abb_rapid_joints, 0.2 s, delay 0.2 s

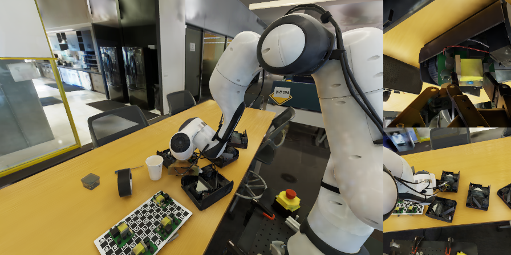R joints 9 25 -6 -126 -94 147 139, 605 -47 92, 46 -54 -70, 76 65 0, 35. Camera 117 462 603, 59 -68 -42, -74 -67 4
MoveAbsJ [9.4,25.4,-6.3,-125.9,-94.3,146.8,139.1], vmax, fine, tool0;
g_MoveTo 34.5;

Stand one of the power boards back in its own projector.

MoveAbsJ [9.3,28.6,-6.2,-124.1,-96.0,147.0,141.9], vmax, fine, tool0;
g_MoveTo 0.4;
